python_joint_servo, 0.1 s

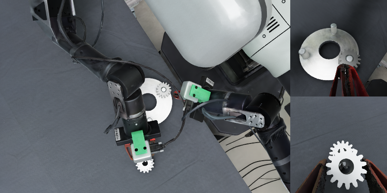R joints 3 166 -55 -66 -69 42, 295 120 87, 26 66 -71, 93 -37 0, 42. L joints 42 137 -25 119 69 -42, 135 51 78, 51 -63 -59, -78 -63 0, 0. Camera 290 127 1012, -9 -13 -99, -83 55 0
right.servo_j([0.060, 2.903, -0.968, -1.149, -1.196, 0.730])
right.gripper.move(0.042)
left.servo_j([0.735, 2.383, -0.441, 2.073, 1.208, -0.726])
left.gripper.move(0.000)

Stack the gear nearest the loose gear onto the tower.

right.servo_j([0.057, 2.963, -1.053, -1.143, -1.175, 0.715])
right.gripper.move(0.028)
